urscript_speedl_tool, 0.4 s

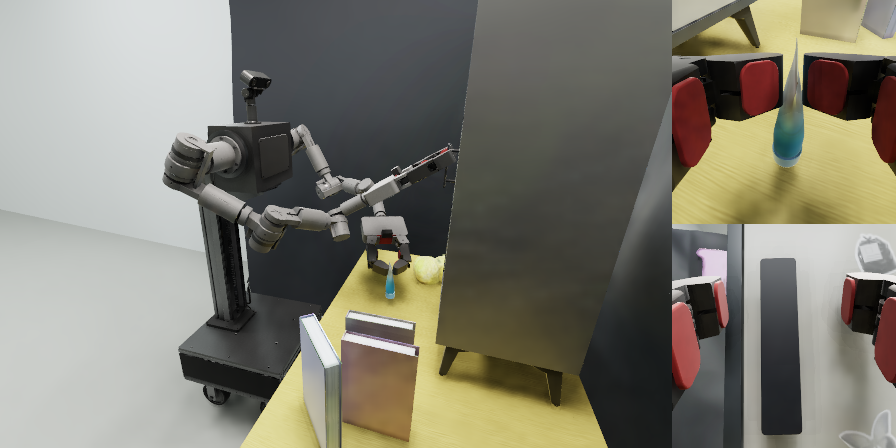R 353 147 1029, 79 -53 -29, -34 1 -94, 106. L 205 566 1034, 4 37 -93, -100 4 -3, 2. Base. Head 0 34. Camera 707, 0 34 94, 100 0 0

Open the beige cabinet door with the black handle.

speedl(in_tool([0.011, -0.007, 0.001, 0.00, 0.01, 0.02]), a=5) # right
rq_move(215) # right
speedl(in_tool([0.000, 0.000, 0.000, 0.00, 0.00, 0.00]), a=5) # left
rq_move(255) # left
set_base([0.000, 0.000, 0.000])
set_head([0.00, 0.00])
